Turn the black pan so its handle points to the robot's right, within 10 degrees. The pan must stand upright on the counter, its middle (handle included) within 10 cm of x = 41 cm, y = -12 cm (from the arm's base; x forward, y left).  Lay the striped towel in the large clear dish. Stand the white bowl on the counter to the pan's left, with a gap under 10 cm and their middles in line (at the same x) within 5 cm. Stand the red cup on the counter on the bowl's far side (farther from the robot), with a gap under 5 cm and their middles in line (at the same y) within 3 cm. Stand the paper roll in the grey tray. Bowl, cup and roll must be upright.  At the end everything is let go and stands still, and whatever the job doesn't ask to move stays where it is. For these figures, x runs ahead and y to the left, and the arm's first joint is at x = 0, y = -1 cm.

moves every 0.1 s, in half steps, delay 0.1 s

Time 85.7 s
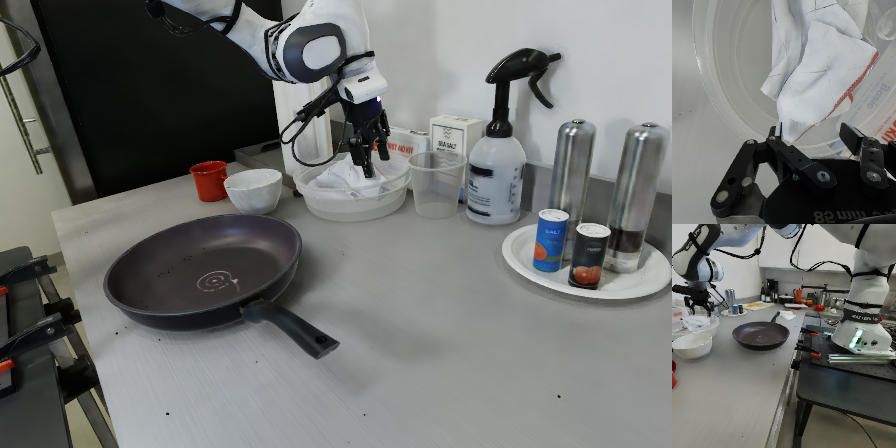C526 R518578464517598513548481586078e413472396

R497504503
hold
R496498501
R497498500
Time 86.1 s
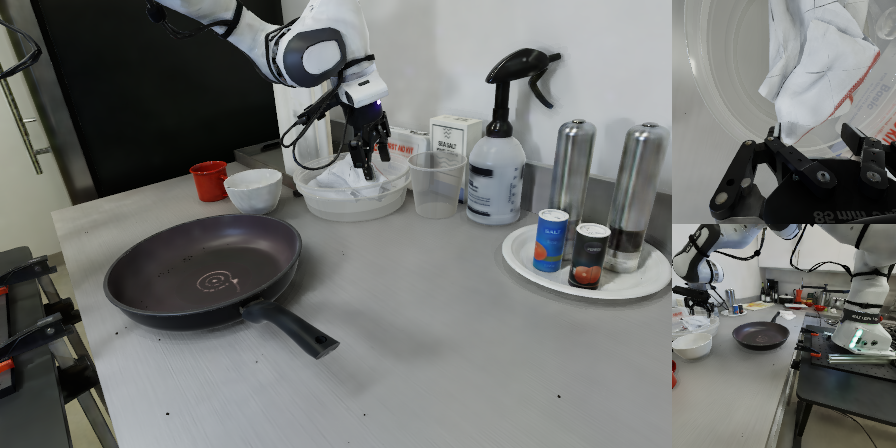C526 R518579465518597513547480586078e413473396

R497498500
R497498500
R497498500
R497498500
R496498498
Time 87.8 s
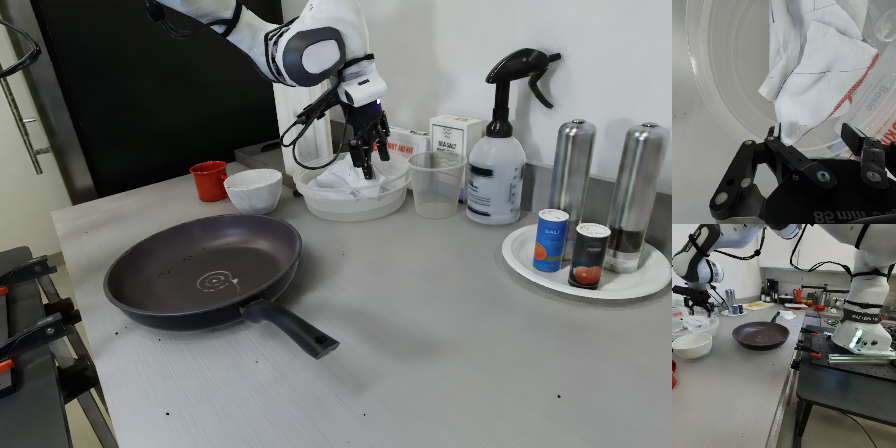C526 R518579465518598513547480586078e413472396

hold
hold
hold
hold
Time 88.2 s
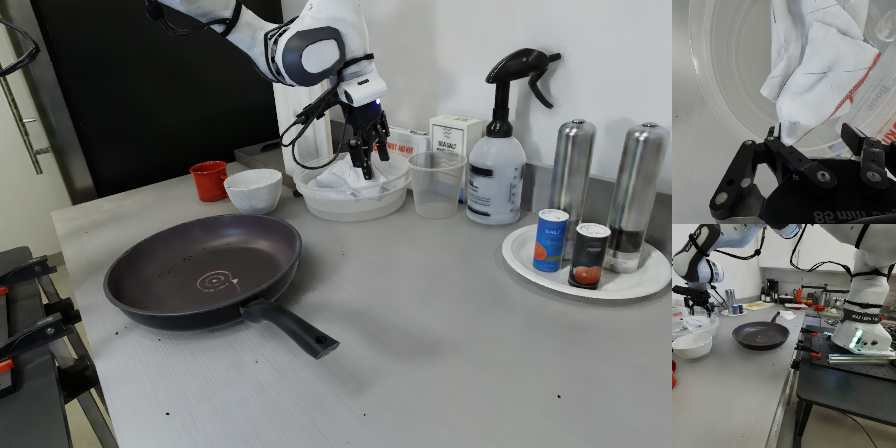C526 R518579465518598513547480586078e413472396

hold
hold
hold
hold
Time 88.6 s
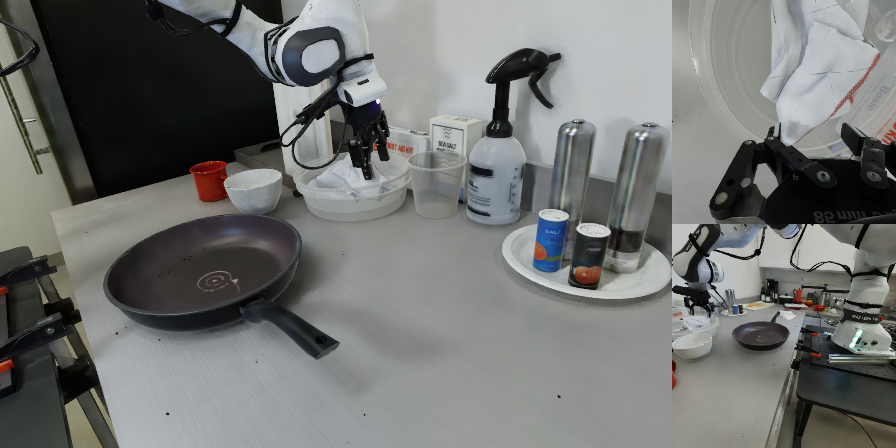C526 R518579465518598513547480586078e413472396

hold
hold
hold
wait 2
R500464500
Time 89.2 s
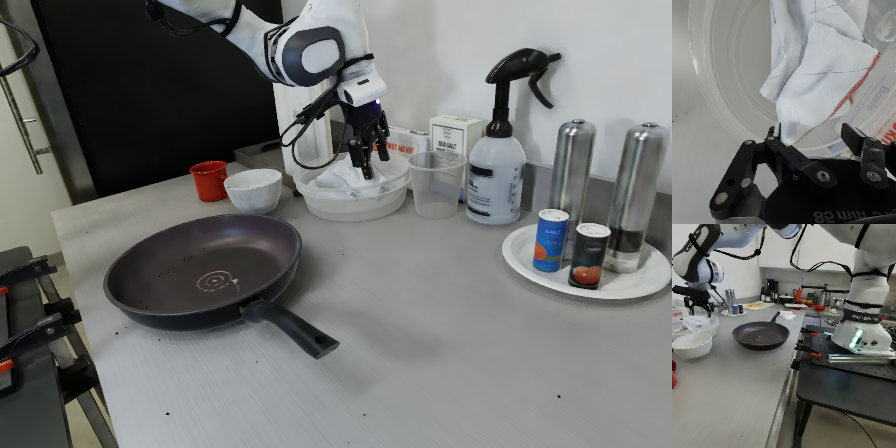C526 R518579465518598513547480586078e413471396

R500430500
R492382499
R481350495
R436372488495478507466
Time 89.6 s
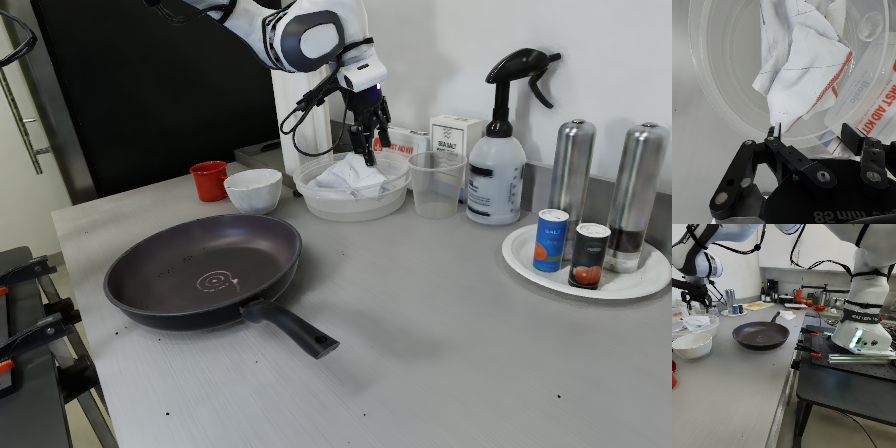C526 R519566467520597516546476586078e411465395

R397408481492456509466
R362462476492436512470
R343498476492424512480
R342520477495420512490
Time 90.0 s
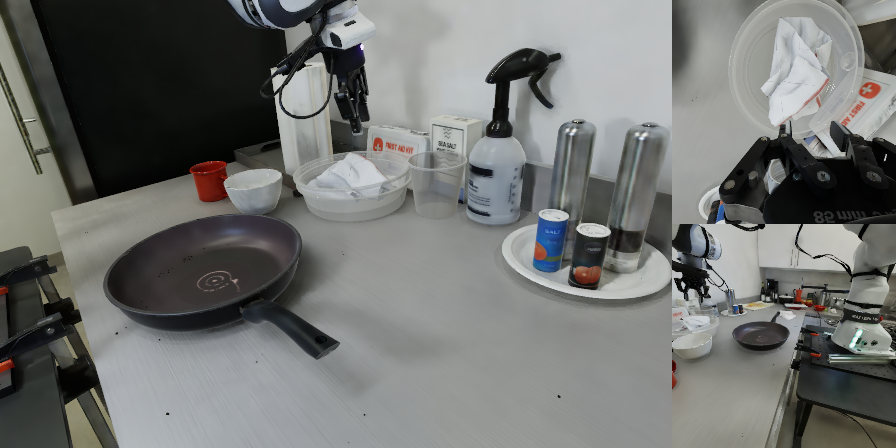C526 R505555468512598518523480595044e406450392

R349526476496418508500
R360534478498418507500
R369538478499418506500
R375544480499418506500
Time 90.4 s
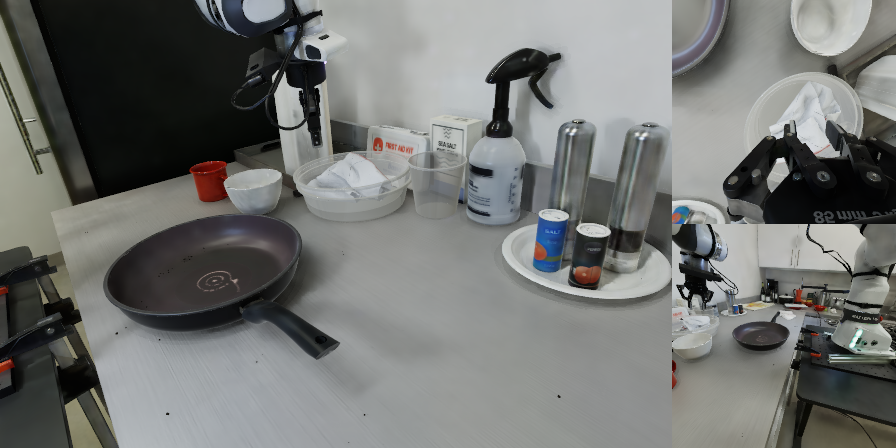C526 R482561466498598519482481597044e402442387

R382548483499418506500
R395548485500424503500
R409544487500428503500
R447526489500452500500
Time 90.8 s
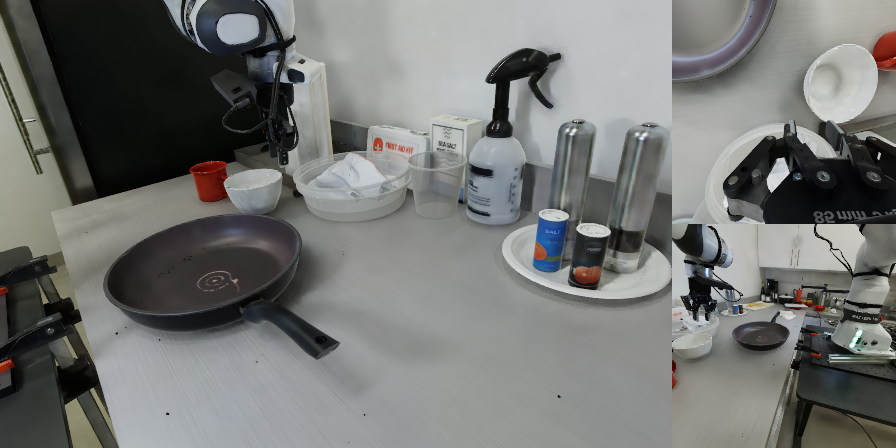C526 R462570465486598516446479582044e402439385

R484510490500472497500
R511496491501488494500
R521492491501494494500
R522490492
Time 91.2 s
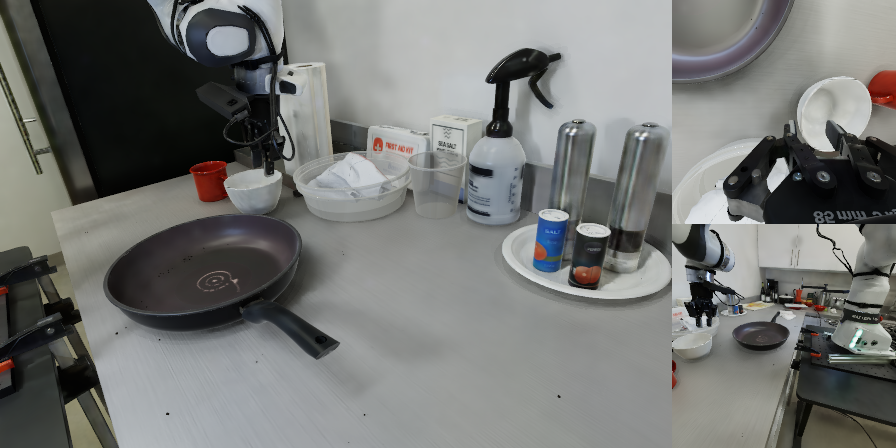C526 R457572465484598515438478575044e402439384

R521492494
R517494496
R512498498
R507500502
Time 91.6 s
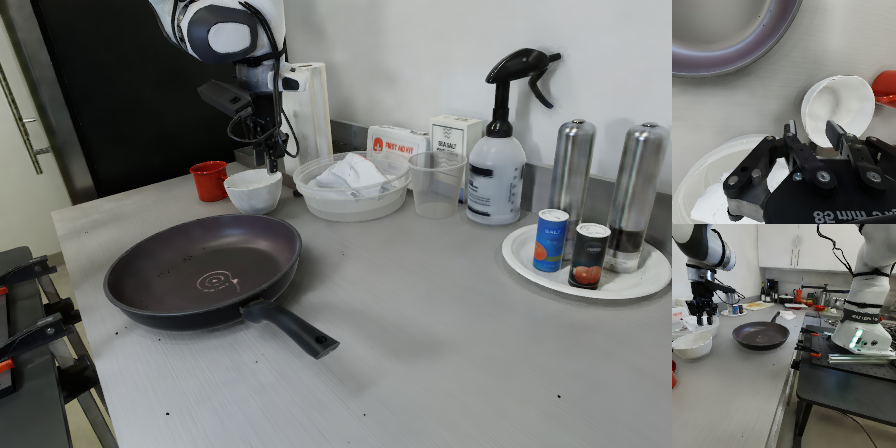C526 R459571463486598515436479574044e402439383

R503502503
R501502504
R501502504
hold
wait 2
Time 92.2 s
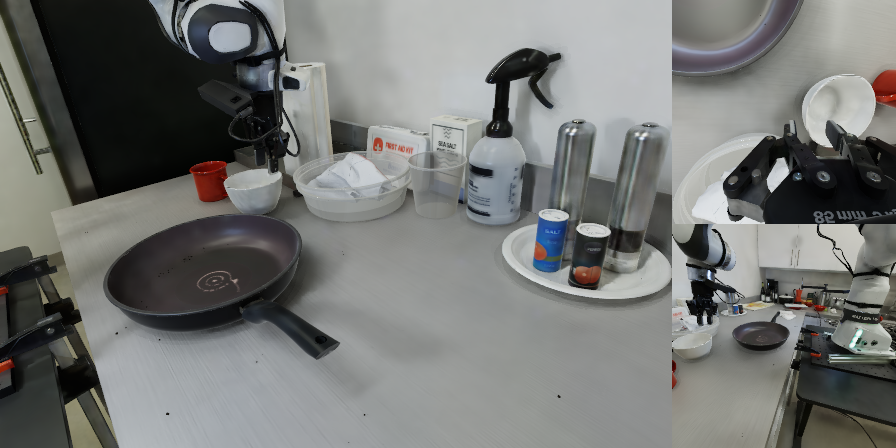C526 R459571463486598515436479574044e402439383

hold
hold
hold
hold
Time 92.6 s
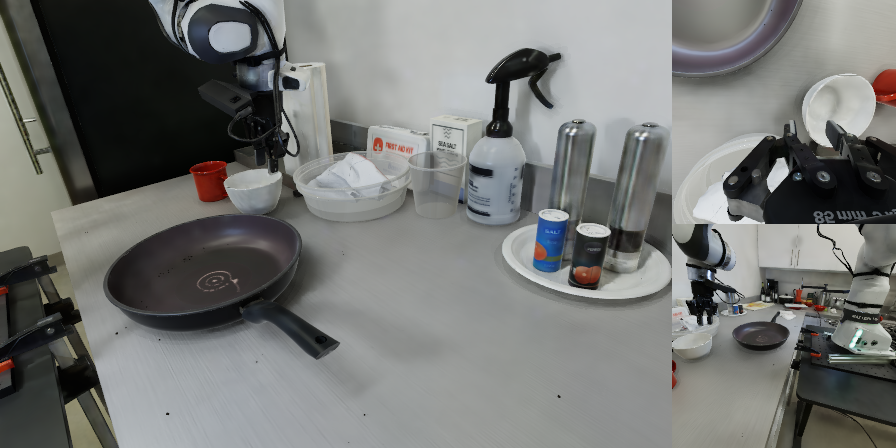C526 R460571464486598515437479575044e402439383

hold
hold
hold
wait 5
R495520504
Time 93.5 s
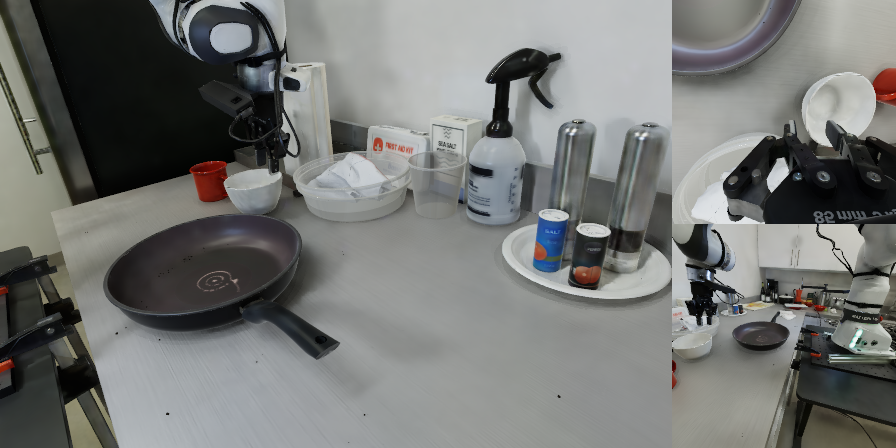C526 R460571464486598515437479574044e403440384

R490542510
R487558513
R489568514
R493568514
R496564511
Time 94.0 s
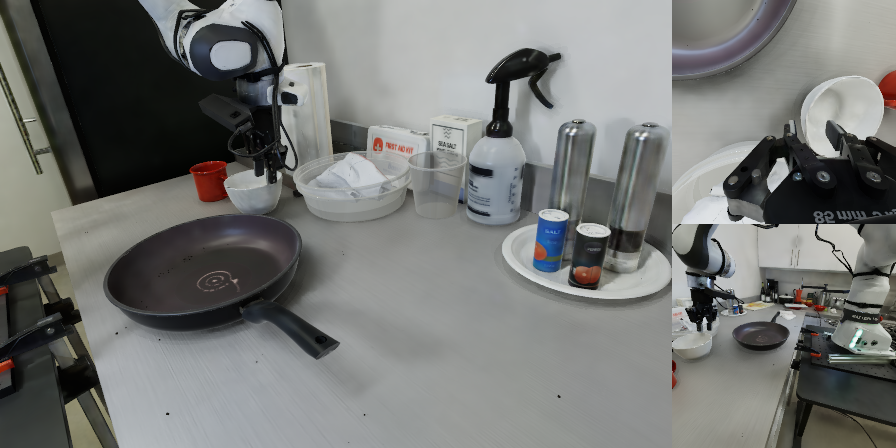C526 R457580466485598515436479574044e404444386

R502542506
R504524502
R507506499
R509498498
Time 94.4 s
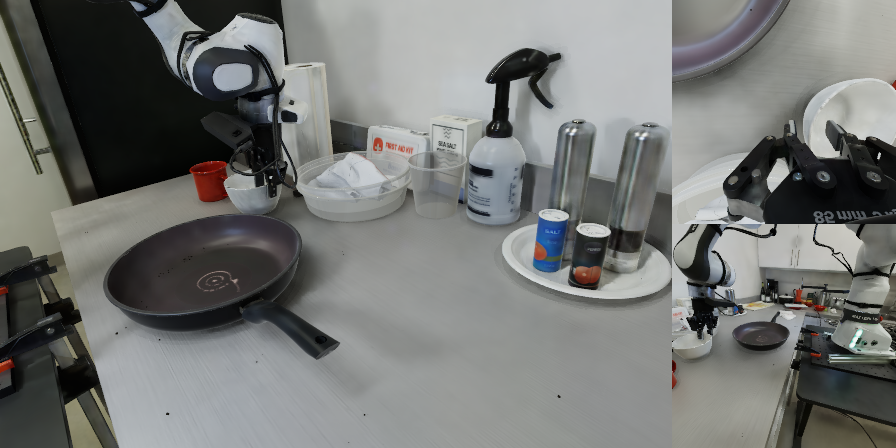C526 R456586467485598515437479574044e406447388

R507496496499500498460
R505498496499500498460
R503498495497500500460
R502500496497500500470
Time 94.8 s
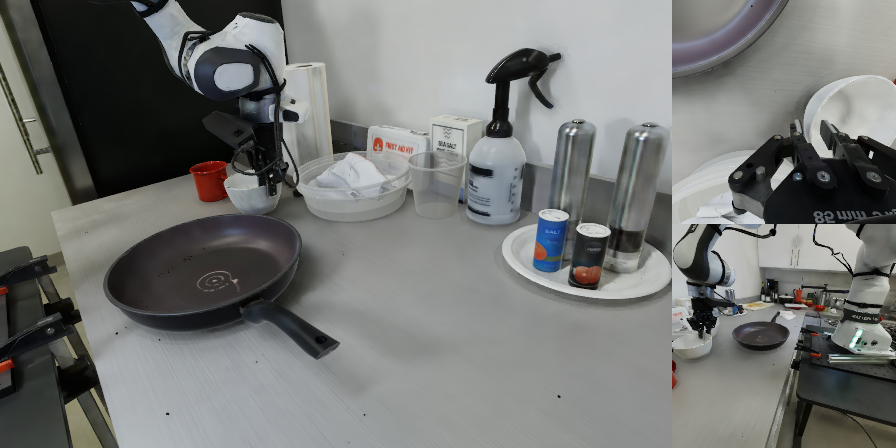C526 R457586467485598515436479574020e406448389

R500498497497500500480
R497498497498500501490
R497498497498500501495
R497498497498500501495
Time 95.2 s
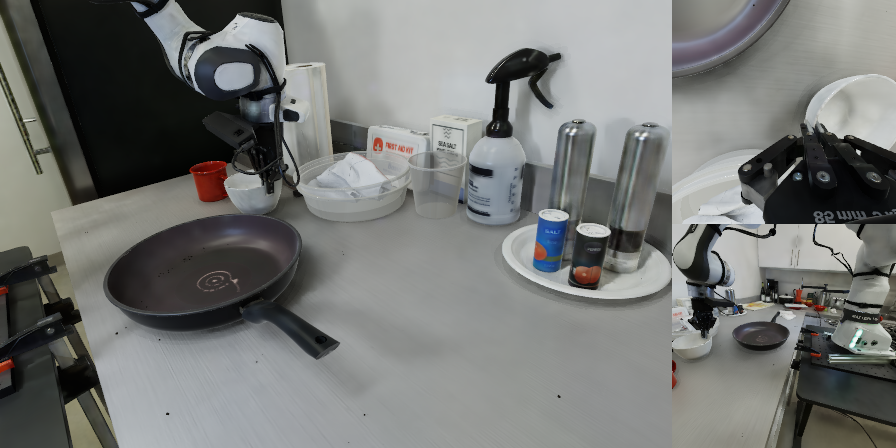C526 R457586467486598514437480575005e406447389

R497498497498500501495
R497498497
R497498497
R497498497
R497498497
R496472495
R496444495
R497414497
R497388500
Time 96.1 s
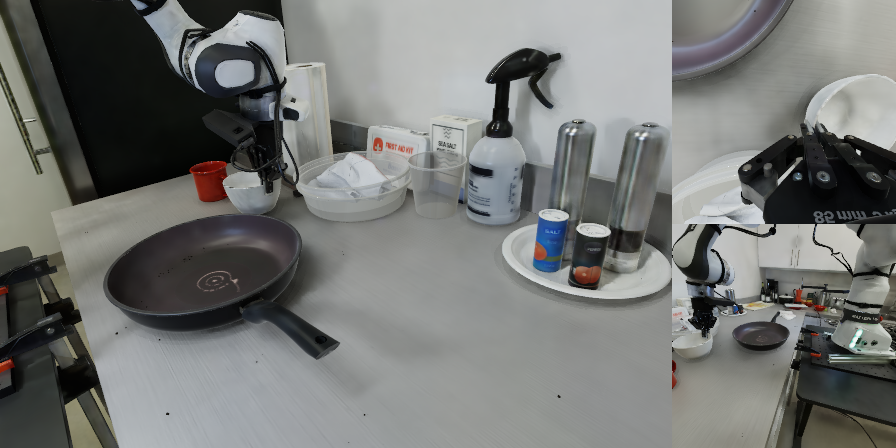C526 R457583466485598513437480575005e405446388

R497404500
R493432498
R489464493
R486484493
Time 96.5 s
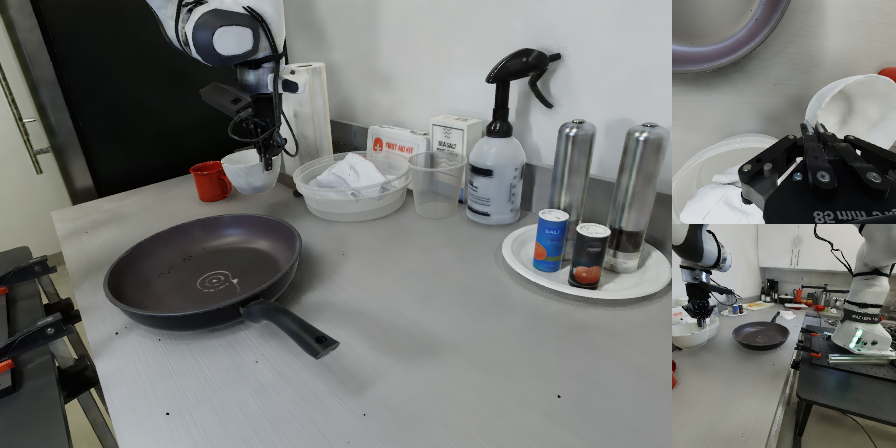C526 R458572467485598513436481575005e402441386

R488492495
R493490498
R497486503
R501488504
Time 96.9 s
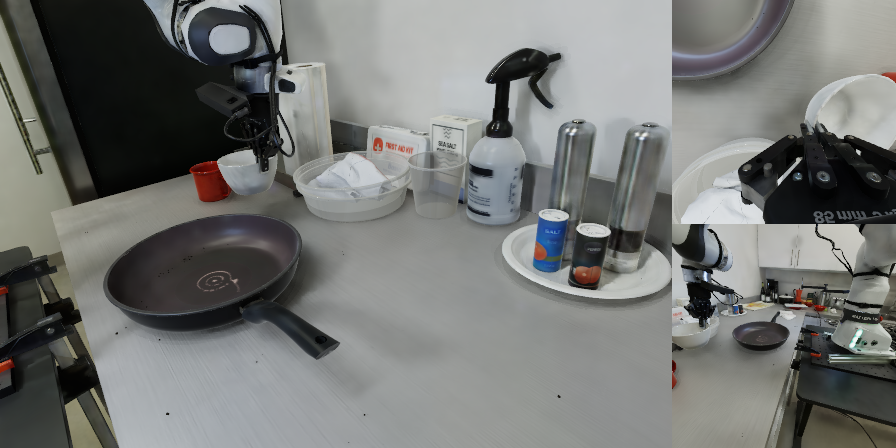C526 R456572466485598512436481575005e401439386

R502492506
R501498507
R501502507
R499504506
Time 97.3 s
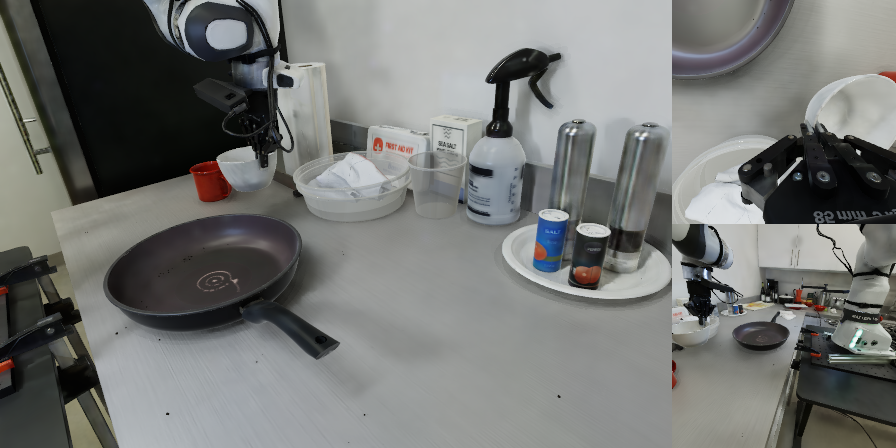C526 R457571466486598513436481575005e401438385

R499504506
R501502504
R503502503
R503502503
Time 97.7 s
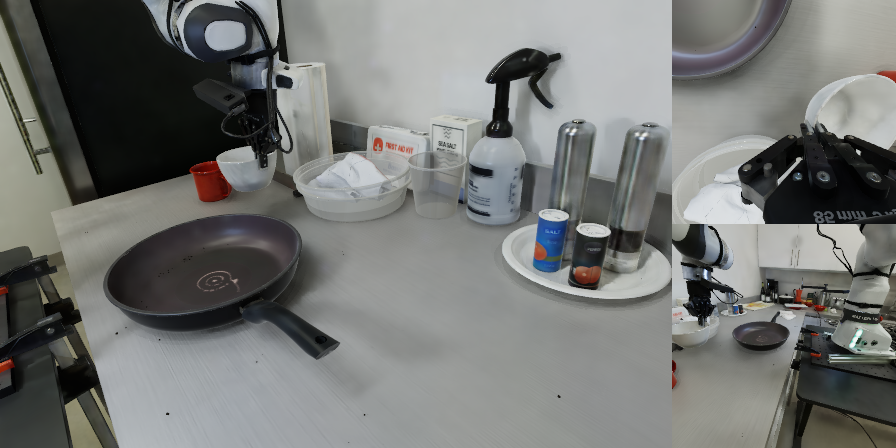C526 R456571466486598513437481575005e401438385

R503502503
R503504503
R503504503
R467502488502494499495
R434502474500488500495
